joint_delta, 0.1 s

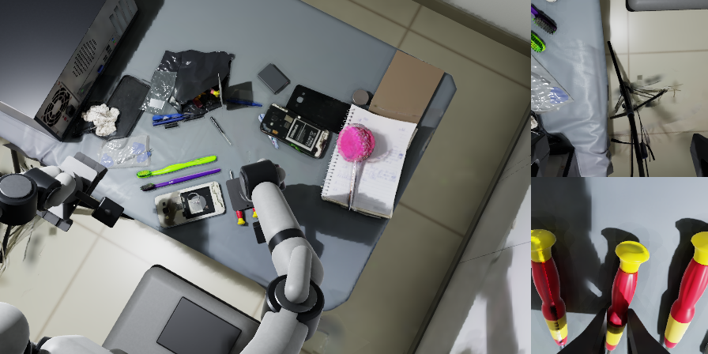R joints -58 3 -85 -55 -101 -53 -8, 436 7 17, 7 7 -99, -71 71 0, 13. L joints -68 99 -88 -142 -6 31 -55, 241 269 192, -2 -1 -100, -100 2 2, 89. Camera 220 -161 1438, 18 11 -98, 49 -87 -1

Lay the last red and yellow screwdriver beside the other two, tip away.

R501500501501499500502490 L500500500500500500500499
